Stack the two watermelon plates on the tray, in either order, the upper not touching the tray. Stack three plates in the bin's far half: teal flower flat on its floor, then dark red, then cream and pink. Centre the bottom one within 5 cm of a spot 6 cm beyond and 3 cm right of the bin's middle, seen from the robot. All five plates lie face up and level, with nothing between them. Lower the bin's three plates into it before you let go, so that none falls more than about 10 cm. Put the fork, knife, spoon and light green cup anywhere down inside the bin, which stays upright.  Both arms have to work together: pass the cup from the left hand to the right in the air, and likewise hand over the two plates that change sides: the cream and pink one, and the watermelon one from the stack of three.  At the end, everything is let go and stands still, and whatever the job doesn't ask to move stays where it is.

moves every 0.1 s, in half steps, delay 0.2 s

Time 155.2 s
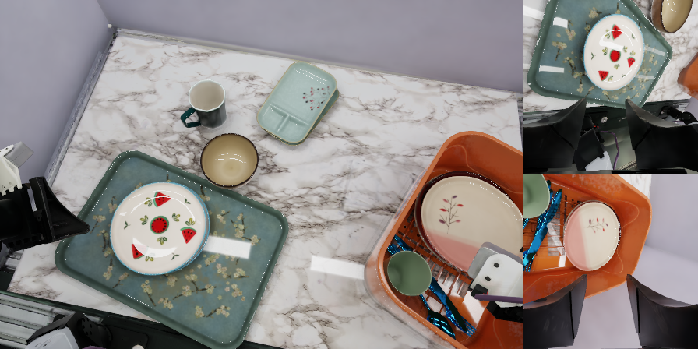C569 R593627268491572568524435572059 L418646282538582542588454508060

done
